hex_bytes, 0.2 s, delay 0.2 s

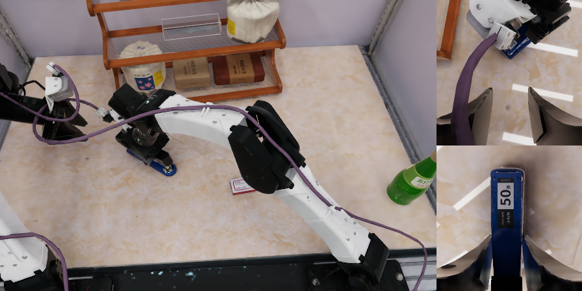R -184 727 457, -36 90 25, 54 -1 84, 36. L -323 617 465, 82 52 22, 27 -2 -96, 44. Camera 745, 0 83 56, 100 0 0

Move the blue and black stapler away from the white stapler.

79B8AE72B8597EA743FFF800800800800800800841
